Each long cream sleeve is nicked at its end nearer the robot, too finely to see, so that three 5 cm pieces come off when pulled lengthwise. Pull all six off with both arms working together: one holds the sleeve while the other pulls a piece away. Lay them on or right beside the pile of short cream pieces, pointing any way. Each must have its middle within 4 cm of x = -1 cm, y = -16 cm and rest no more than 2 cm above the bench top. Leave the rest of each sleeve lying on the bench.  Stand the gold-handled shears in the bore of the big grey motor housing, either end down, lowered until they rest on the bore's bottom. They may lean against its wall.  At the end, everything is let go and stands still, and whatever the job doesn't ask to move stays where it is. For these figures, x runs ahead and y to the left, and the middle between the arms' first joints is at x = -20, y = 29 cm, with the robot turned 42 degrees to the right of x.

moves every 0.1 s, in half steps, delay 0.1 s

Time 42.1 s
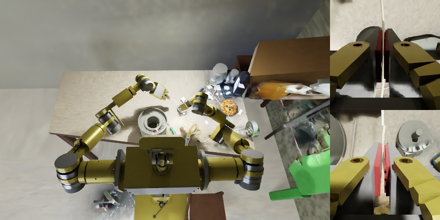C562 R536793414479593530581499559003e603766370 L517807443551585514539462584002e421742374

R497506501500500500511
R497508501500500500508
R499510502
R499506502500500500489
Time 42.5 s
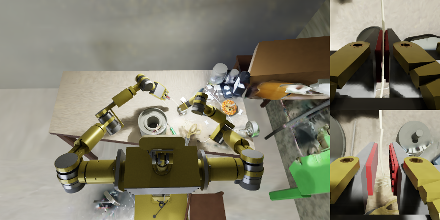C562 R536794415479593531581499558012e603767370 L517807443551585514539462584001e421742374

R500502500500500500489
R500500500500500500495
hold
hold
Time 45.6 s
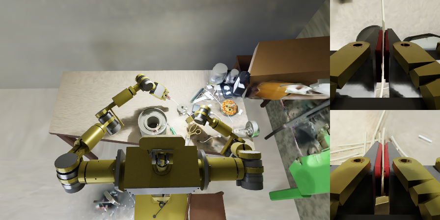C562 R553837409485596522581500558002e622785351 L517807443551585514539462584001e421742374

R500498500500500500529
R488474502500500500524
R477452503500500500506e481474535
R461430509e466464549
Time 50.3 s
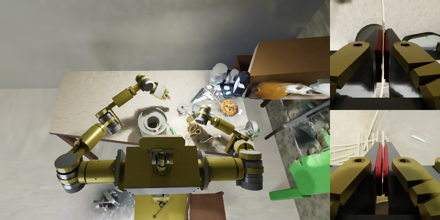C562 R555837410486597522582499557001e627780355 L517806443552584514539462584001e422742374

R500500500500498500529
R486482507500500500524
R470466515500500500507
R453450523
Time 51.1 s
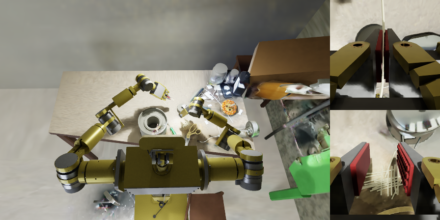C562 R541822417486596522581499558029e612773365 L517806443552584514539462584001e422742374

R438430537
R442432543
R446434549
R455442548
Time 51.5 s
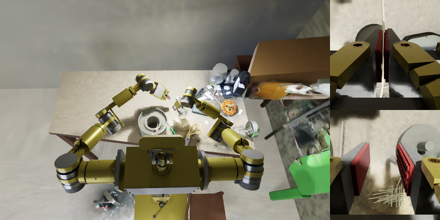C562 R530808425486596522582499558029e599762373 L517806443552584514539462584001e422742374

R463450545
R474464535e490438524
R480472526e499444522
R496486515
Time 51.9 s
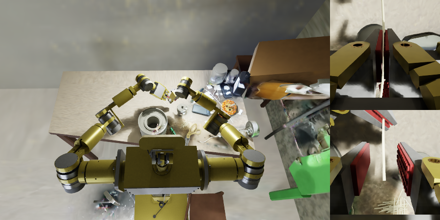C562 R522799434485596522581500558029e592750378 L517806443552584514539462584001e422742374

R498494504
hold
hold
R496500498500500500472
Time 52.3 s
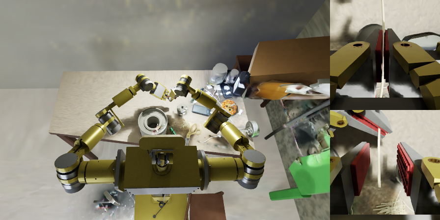C562 R522798435485596522582499558029e592746379 L517806443552584514539462584001e422742374

R493500497500500500472
R494500498500498500483
hold
R505494493
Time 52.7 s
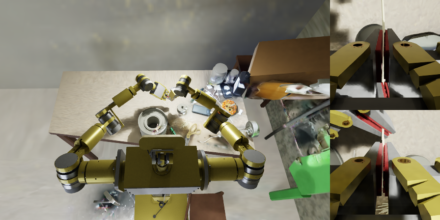C562 R521798435485596522581499558001e592746379 L517806443552584514539462584001e422742374

R507488488
R511482485e521490507
R511480485e523490508
R509488493
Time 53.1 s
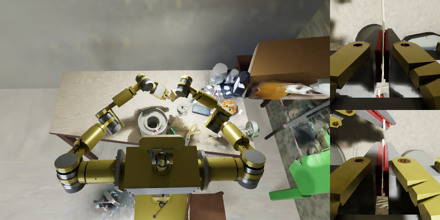C562 R523796432485596522581499558001e594746379 L517806443552584514539462584001e422742374

hold
hold
hold
R508514501e512512497
R535550500501502503500e538542488
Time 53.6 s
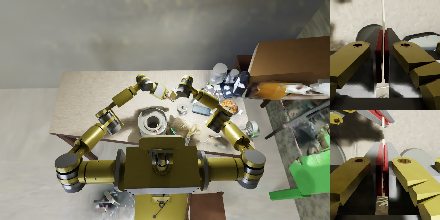C562 R523795431485596522581499558001e595745380 L517806443552584514539462584001e422742374

R568592490502504501500e572578474
R592624472e595598456
R602638450e608604437
R603634429e611596424
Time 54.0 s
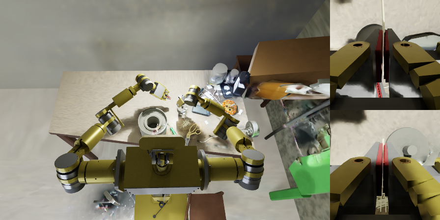C562 R535811429485596524582499557001e608759374 L517806443552584514539462584001e422742374

R590614417e602576420
R570586423496498498500e581552433
R544552447e549528456
R518520479e521510483
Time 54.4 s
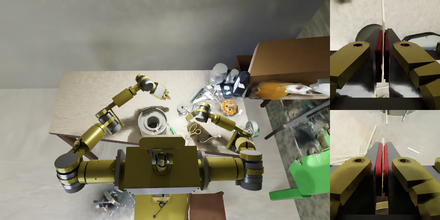C562 R555835413485596522582499558001e629775359 L517806443552584514539462584001e422742374

R502504494
hold
hold
hold
R500500500500500500529
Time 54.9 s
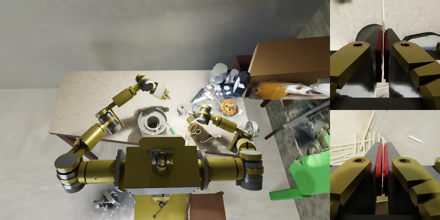C562 R556837411485596522582499558001e631776357 L517806443552584514539462584001e422742374

R500498500500500500529
R500482500496504500524
R502468501493508501507e469508506
R499458502487516501500e452504514
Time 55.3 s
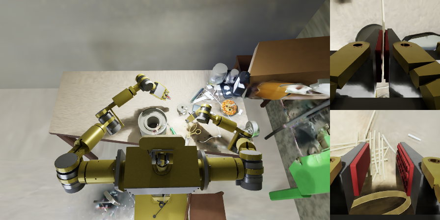C562 R556834411486597520583500556029e630776358 L517806443552584514539462584001e422742374

R494456498480524502500
R495452502480526502540
R497452503480526500540
R498452499480526500540
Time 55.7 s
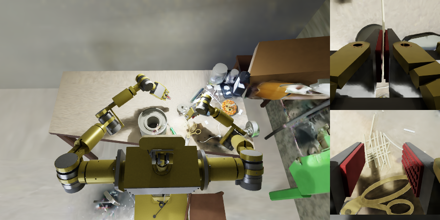C562 R556825410488599509591507540049e621773363 L517806443552584514539462584001e422742374

R501452498480526502525
R507456494481524503514
R510460491482524501506
R504478495489512500500
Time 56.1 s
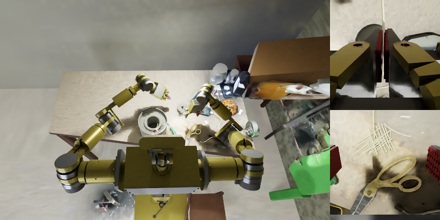C562 R557816409488599496597513520081e615768368 L517806443552584514539462584001e422742374

R498492499
hold
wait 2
L480518515509504504499e486516498
L432560547532516512499e447552492
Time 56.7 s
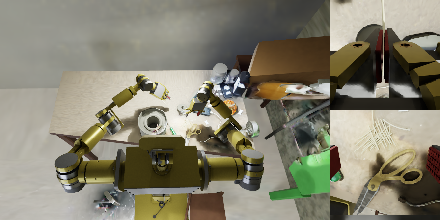C562 R558814409488599493598513516082e614766369 L516807443551585515540461583001e419744373

L383606560551532522499e406590481
L364628542557544529499e389604465
L387614510549544528499e395590457
L429578489531530520499e430558465
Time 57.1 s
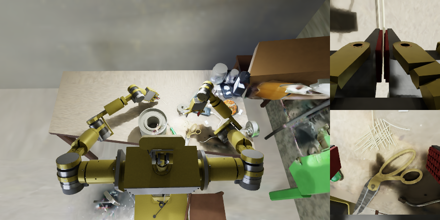C562 R558814409488599493598513516082e614766369 L494827454544583534566444551001e404758369

L472534490509512508499e472522484
L495508496
hold
hold
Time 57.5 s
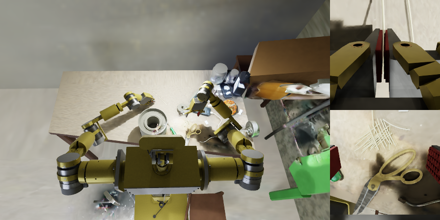C562 R558814409488599493598513516082e614766369 L487834452542583538573445539001e396765366

hold
L500498500500500500515
L500498500500500500515
L497482501500500500513e512518488
L495464502e514518488
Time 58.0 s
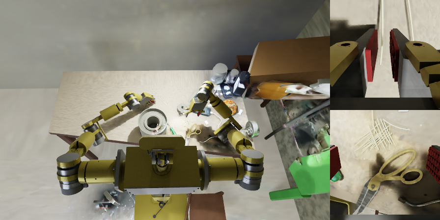C562 R558814409488599493598513516082e614766369 L487834452542583538573445539012e396765366

L486448507501500498540
L472436514501500498540
L453436523500500500540
L444440528502500501537e475478509
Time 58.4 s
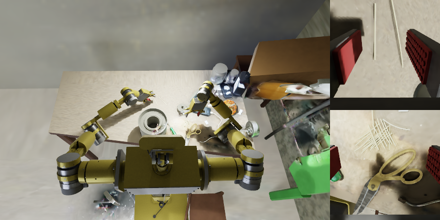C562 R558814409488599493598513516082e614766369 L483823454543582537573444539051e395764366

L450450526502500501526e480484507
L459458519501500498514
L477476512
L494494504
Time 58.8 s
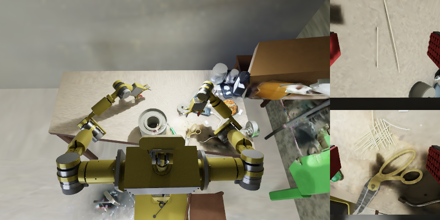C562 R558814409488599493598513516082e614766369 L473813459543582538573444538082e390760367

hold
hold
R502504501497504501500e500500500
R507512503491514501500e500498500
R515522504482526501500e499496502
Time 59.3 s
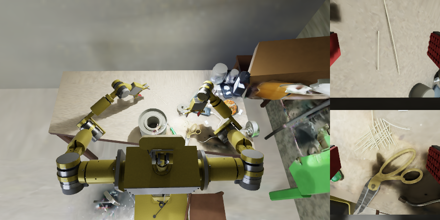C562 R558815409488599492598513514082e614766369 L472813459543582538573444539082e390760367

R519530502474536500500e498494504
R519534497467544501500e498492506
R518534493462550501500e498492504
R514534487460550502500e498492504
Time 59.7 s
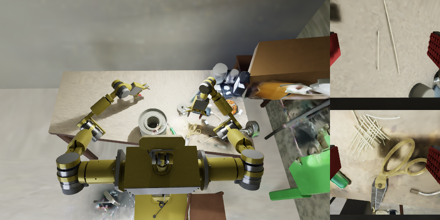C562 R562822409483595475597513482082e614765370 L472813459543582538573444539082e390760367

R508530482460548502500e498492504
R502526479462544501500e497494503
R498520480468538504500e497496501
R496512483475528502500e499496502
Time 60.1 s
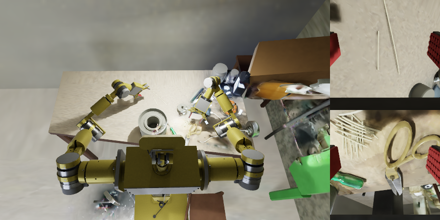C562 R564828405470585458585504447082e613763371 L472813459543582538573444539082e390760367

R498506490484516502500e498496504
R499502497493506501500e499498502
hold
hold
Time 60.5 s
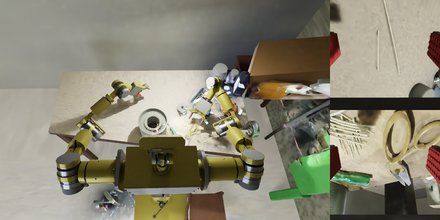C562 R563829403464581453579499438082e613763371 L472813459543582538573444539082e390760367

hold
hold
R499502497500500500460
R497506497502500501460
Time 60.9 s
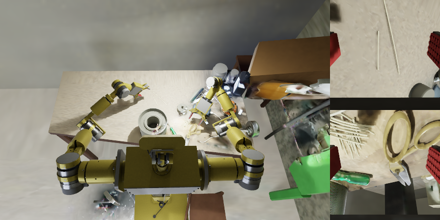C562 R563829403464580453578499438078e613763371 L472813459543582538573444539082e390760367

R498508495500500500460
R498508495500502500466
R497508497500502500486
R498508495
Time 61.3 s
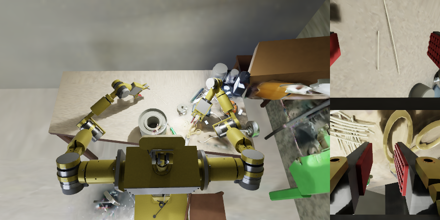C562 R562830402463580453578499438021e613764370 L472813459543582538573444539082e390760367

R498506495
R497506497
R494512493
R491518490
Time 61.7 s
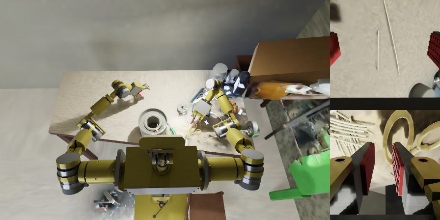C562 R562832401463580453578499437018e613766369 L472813459543582538573444539082e390760367

R492520488
R491518490
R492514492
R494510493
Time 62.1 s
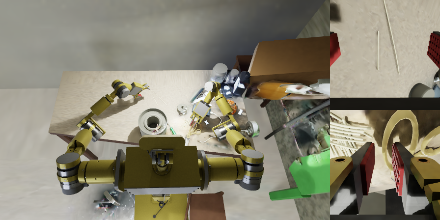C562 R560836399463580453578499437018e613769367 L472813459543582538573444539082e390760367

R496508494
R498508495
R499504497500500500482
R498500499500500500482
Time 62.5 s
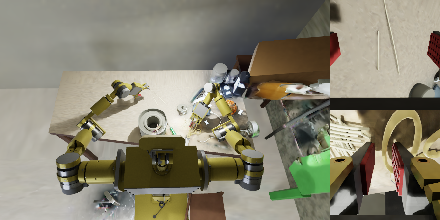C562 R560837398463580453578499437014e613770367 L472813459543582538573444539082e390760367

R500500500501500498491
R500500500501500498495
R500500500500500500495
R500500500500500500495
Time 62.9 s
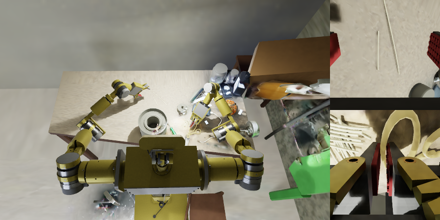C562 R560837398464581453578499437006e613770367 L472813459543582538573444539082e390760367

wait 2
R500484500
R500468500
R500450500506494502495
R499436502511490505495
R496418505517484507495
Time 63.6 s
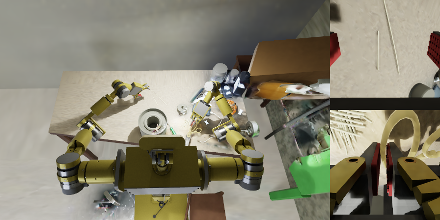C562 R559830398464581454580501440006e613769367 L472813459543582538573444539082e390760367

R491406505521478507495
R483402510525478508495
R479400513525478508495
R472402514525476508495
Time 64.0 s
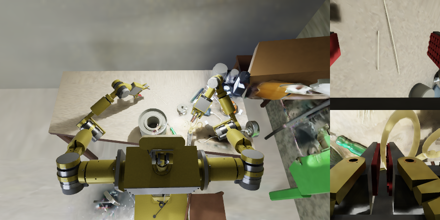C562 R557810399466586462588514454006e613765369 L472813459543582538573444539082e390760367

R464402517524476510495
R457406519522476509495
R451408522525476508495
R444412524525476508495
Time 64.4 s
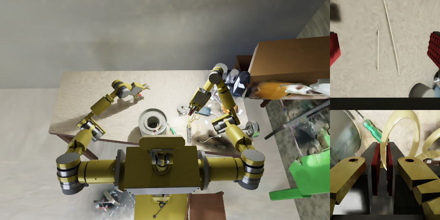C562 R549790403466589471593527474006e608756375 L472813459543582538573444539082e390760367

R441416525525476508495
R434422526525478508495
R431426529523478508495
R428428530523476508495e475424518
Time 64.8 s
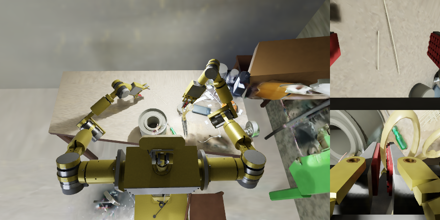C562 R536772408464591481593536497006e601743380 L472813459543582538573444539082e390760367

R426430529525476508495e478422515
R430432531523478508495
R428432530523478508495
R432436527521478507495
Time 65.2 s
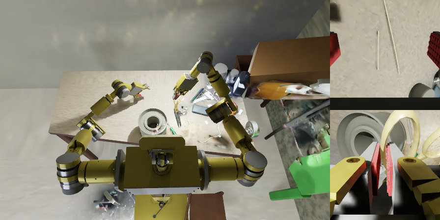C562 R520758415460591491589541521006e595727383 L472813459543582538573444539082e390760367

R438442523519480506495e483428499
R451454518515486506495e496438498
R466464518514490504495
R481480509508494501495
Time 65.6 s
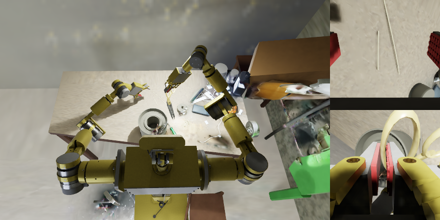C562 R509747420457590497583541537006e591715382 L472813459543582538573444539082e390760367

R494494499
hold
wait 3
R491500501504498502495e498502499
R467502495514490502495e496510500
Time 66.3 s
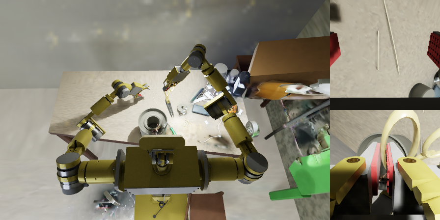C562 R507746421456590499582540540006e589713382 L472813459543582538573444539082e390760367

R438502482527480503495e491520501
R414502461536470507495e488532502
R400502435539462510495e489540500
R397502410538458514495e487540499
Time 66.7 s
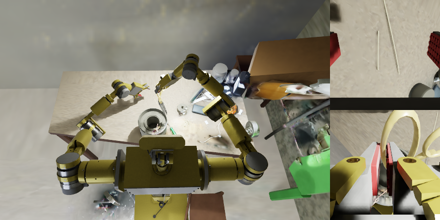C562 R492746415452587510572533561006e588717382 L472813459543582538573444539082e390760367

R408500395530460515495e490536498
R430502400521466511495e490528498
R459502432512478507495e492516499
R485500474506492502495e498508499
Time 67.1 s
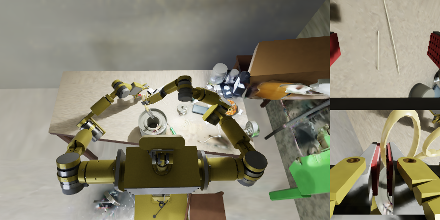C562 R476746397441580513552524582006e585723382 L472813459543582538573444539082e390760367

R497500497
hold
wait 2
R502522505e506522501
R509576519e517572496
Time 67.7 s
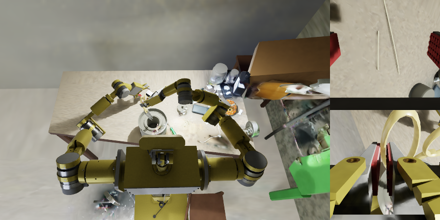C562 R474747394440579513548523584006e585727381 L472813459543582538573444539082e390760367

R518636525e528622486
R520666509e534646471
R520656489e532636461
R514604482e522590468
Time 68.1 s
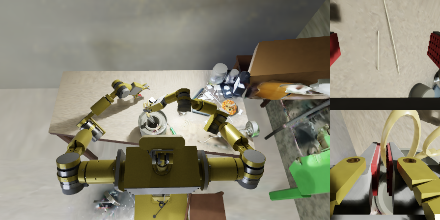C562 R477774397440579513548522585006e590747378 L472813459543582538573444539082e390760367

R506544487e511538485
R502508496
hold
hold
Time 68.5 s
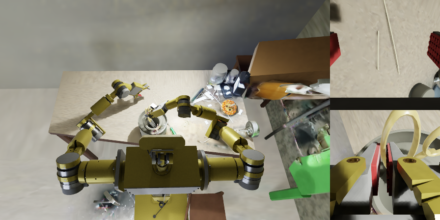C562 R478783395440579513548523584006e592757375 L472813459543582538573444539082e390760367

hold
R500502500
R500504500
R500506500
R500506500
R500504500e493516491
R499504502e491516490
R498504499
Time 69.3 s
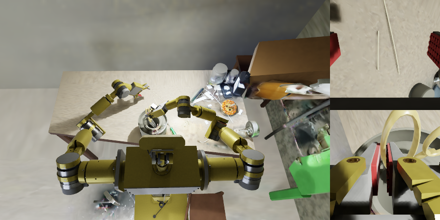C562 R478785395441579513548523585006e592759374 L472813459543582538573444539082e390760367

R500504500
R500504500
R500506500
R500506500
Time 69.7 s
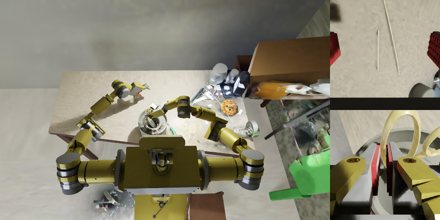C562 R478785395440579513548523584006e591760373 L472813459543582538573444539082e390760367

R500504500
R500504500
R500506500
R500506500
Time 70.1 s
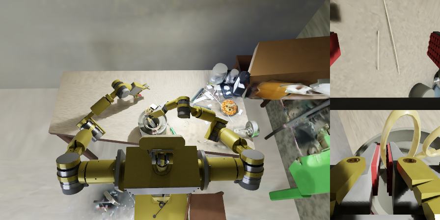C562 R478786395440579513548523585006e591760373 L472813459543582538573444539082e390760367

R500500500
R500500500
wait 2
R500500500500500500514
R500500500500500500513
R500500500500500500512
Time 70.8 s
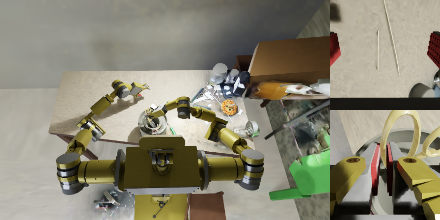C562 R478786395440579513548523585011e591761373 L472813459543582538573444539082e390760367

hold
R510488498
R519476497
R528462495
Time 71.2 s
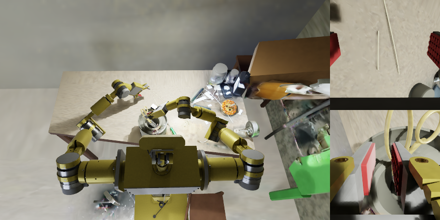C562 R479785395440579513548523585017e592760373 L472813459543582538573444539082e390760367

R535454493
R537448494500500500540
R540446493500500500540
R535452495502500501540
